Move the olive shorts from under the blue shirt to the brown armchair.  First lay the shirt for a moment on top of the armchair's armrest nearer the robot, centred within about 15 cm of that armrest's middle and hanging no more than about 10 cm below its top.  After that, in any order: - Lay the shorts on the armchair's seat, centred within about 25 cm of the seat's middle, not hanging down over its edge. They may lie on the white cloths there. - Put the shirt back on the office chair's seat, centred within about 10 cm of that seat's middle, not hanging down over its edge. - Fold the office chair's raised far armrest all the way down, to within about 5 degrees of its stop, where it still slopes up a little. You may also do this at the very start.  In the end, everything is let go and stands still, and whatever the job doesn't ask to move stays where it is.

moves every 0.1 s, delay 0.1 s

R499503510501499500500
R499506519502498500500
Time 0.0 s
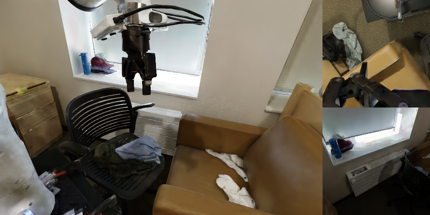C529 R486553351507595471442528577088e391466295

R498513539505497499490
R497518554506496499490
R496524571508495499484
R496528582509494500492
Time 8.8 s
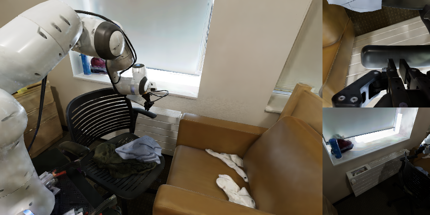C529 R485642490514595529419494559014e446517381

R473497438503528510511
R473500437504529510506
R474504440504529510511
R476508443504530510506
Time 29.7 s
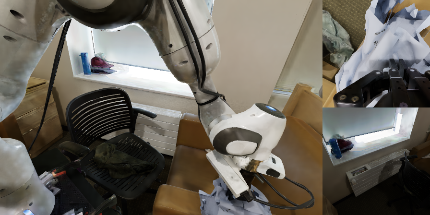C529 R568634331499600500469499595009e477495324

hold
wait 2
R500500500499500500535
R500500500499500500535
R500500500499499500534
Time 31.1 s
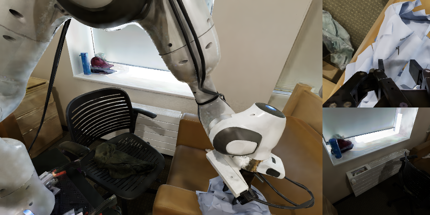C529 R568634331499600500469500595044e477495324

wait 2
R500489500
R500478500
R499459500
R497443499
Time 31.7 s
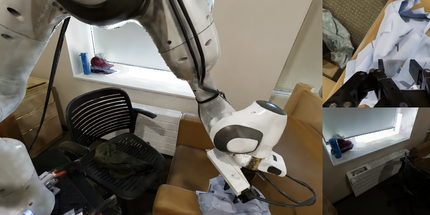C529 R569631332501600500468500595044e475493324

R481434509
R465431518499502502500
R444446532499511503500
R430461543499520504500
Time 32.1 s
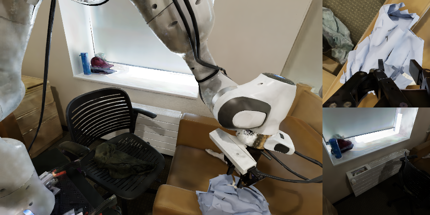C529 R566613335501600501468499595044e467484323

R420479548499523504500
R417489547499524504500
R418495546499523504500
R422497545500523502500
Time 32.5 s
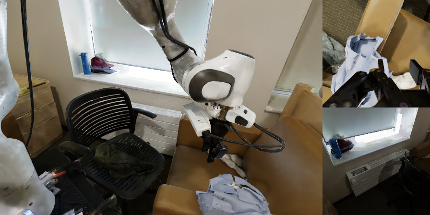C529 R544606352496600501488498599044e452473326

R425497546500523501495
R426497548500523501495
R427496550501523501500
R427496551501524501500
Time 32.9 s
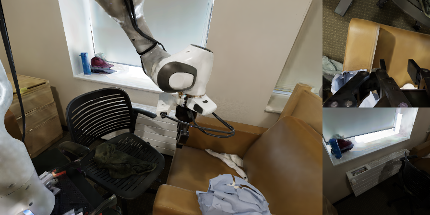C529 R521607367494600501509500600039e440468327

R428498552501525501500
R428499553502525501500
R429503554502526502500
R430507554503527502500
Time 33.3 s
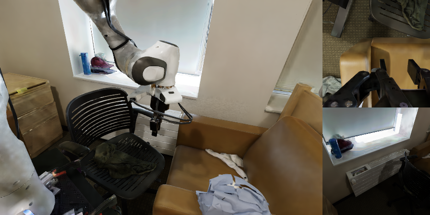C529 R498607384493600501530501595039e431466328

R432512555502527503500
R433517555501526504500
R435524555500524506500
R438532557499522507500
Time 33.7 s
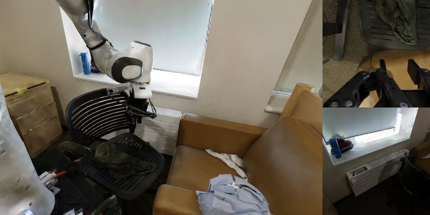C529 R476610399492600504551501586039e427465331

R442544556498521508500
R446554557497521509500
R452564557497522510500
R456572557496522511500
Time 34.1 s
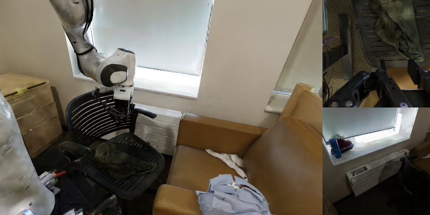C529 R454622414486599503567507574039e431471343

R462581552496521511500
R465588549496520510500
R470594543498515508500
R474599538499511505500
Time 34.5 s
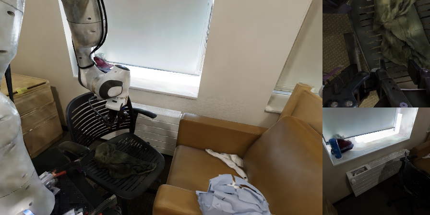C529 R443640423480598502575514564039e437482359

R479602531499508504500
R483604526499506503500
R488606521500506502500
R492607518500505501500
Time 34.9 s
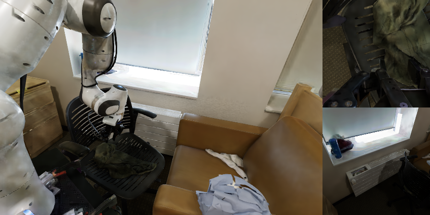C529 R435666429476597502577517561039e443503375

R495600515500505500500
R497593513500504500500
R500576512
R502563511
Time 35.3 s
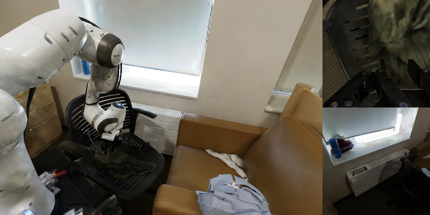C529 R430690431475597503579518559039e445525384

R505543509
R507529507
R507519505
R507514503
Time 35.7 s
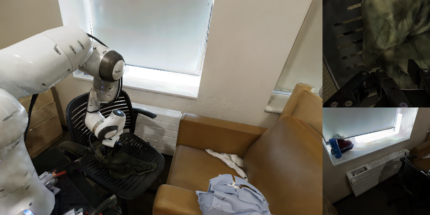C529 R429700433475597504579518558039e445536386

R507513501
R506513499
R504512498
R502509498
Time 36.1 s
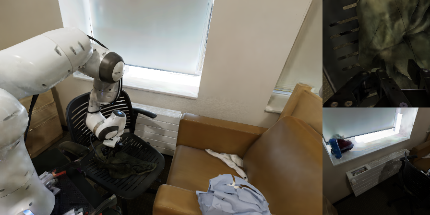C529 R431702434476597504580517558039e445537386

R501505500
hold
hold
R500497499
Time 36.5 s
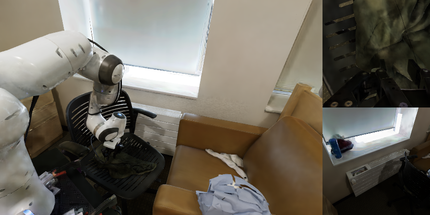C529 R431704434476597504580517557039e444540387

R499497498
R499498498
R499497498
R500497499
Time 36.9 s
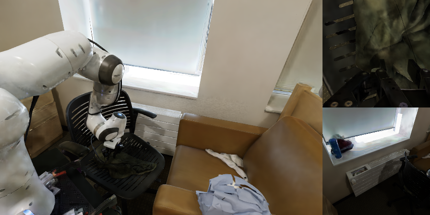C529 R431704434476597504580517557039e444540387

R500497499
R500497499
R500497499
R500497499
R500498499
R500498498
R500499498
R500499498
R500499498
hold
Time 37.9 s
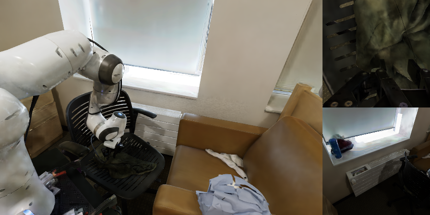C529 R431704434476597504580518557039e444539387

hold
hold
hold
hold
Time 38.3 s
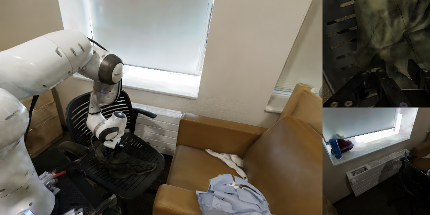C529 R431704433476597503580518557039e444539387

hold
R499503501
R499506501
R498509502
R498512502
R498515503
R498518504
R498519505
R498521507
R498521508
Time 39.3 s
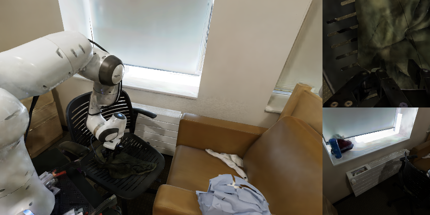C529 R431706433475597503580519557039e444541387

R498522509
R497522509
R497522509
R498522508
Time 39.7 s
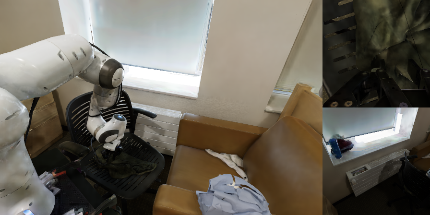C529 R430708433475597503580519557039e444543387

R498521508
R499521507
R500521507
R500523506
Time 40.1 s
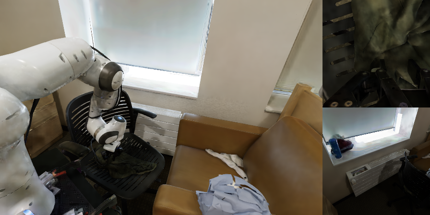C529 R430710434475597503580519557039e443545387

R500500500500500500500
R500500500
hold
hold
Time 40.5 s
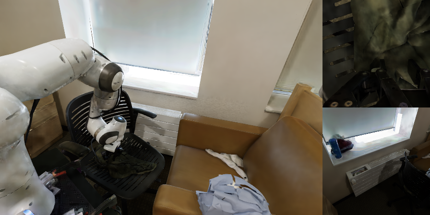C529 R430711434475597503580519557039e443546387

R499503499
R499504499
R499504499500500500461
R499504500500500500461
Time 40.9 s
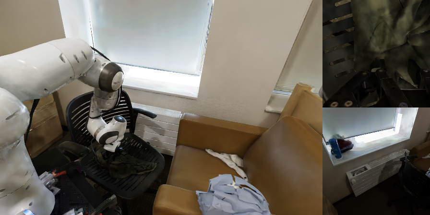C529 R430710434475597503580519557038e443546387

R499504499500500500464
R497505498500500500475
R497505498500500500486
R498505500500500500491
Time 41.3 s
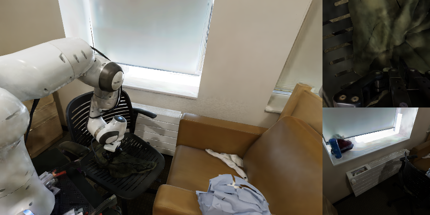C529 R430710434475597503580519557009e443546387

R498505501500500500491
R498505501500500500491
R498504501
R499504501
R499504502
R499503502
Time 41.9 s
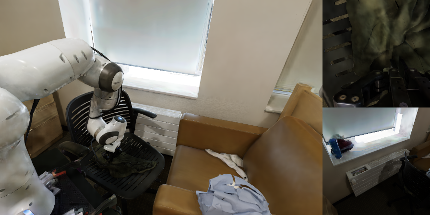C529 R430711434475597503580519557009e443546387

R500498501
R501493501
R503482500
R505472499
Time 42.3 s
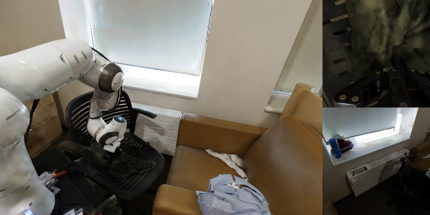C529 R430711434475597503580519557009e443546387

R508455498
R511441497
R514427494
R516419491
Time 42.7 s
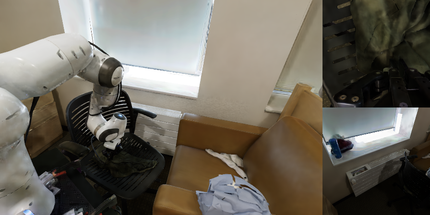C529 R431705435476597504580518557009e443540387

R515418487
R514419485
R511430484
R508440484
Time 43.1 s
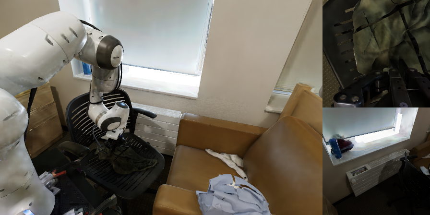C529 R436687435476597504580518557009e444524384

R504457485
R502470487
R501479489
R501483491
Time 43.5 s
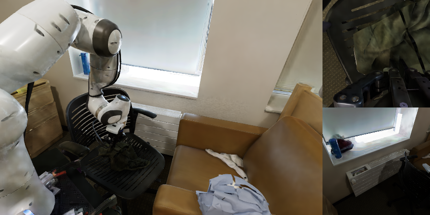C529 R437678433476597503580518557009e444515381

R501484493
R502484496
R501487498
R501492499
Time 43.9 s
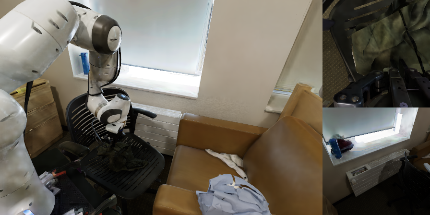C529 R437675432475597503580519557009e444512380

R500497500
hold
R499503501
R499503501
